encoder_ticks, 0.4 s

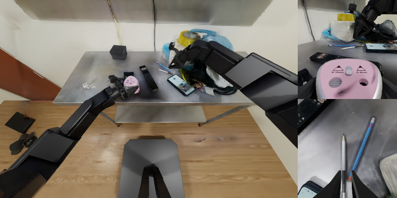R joints -60 30 60 -65 -61 35 56, 683 -122 54, 26 51 -82, 89 -46 0, 15. L joints 7 -34 -24 101 35 -23 -5, 531 114 63, 65 -76 -2, -76 -65 0, 76. Torso joints 40. Base. Camera 220 25 423, 50 0 -87, 0 -100 0
1367,2392,2733,1304,1350,2443,2680,15,2132,1663,1774,3200,2449,1783,1993,76,40,0,0,2048

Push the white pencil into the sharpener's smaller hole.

1367,2392,2733,1304,1350,2443,2680,15,2123,1667,1770,3185,2439,1778,2011,55,40,0,0,2048
